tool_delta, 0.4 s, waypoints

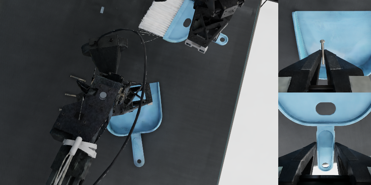R 154 600 228, 8 100 -5, 50 0 87, 24. L -55 632 61, 0 100 0, 99 0 16, 2. Camera 693, -1 99 14, 100 1 0

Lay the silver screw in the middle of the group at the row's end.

R500500500500500500476 L464423503500500436498
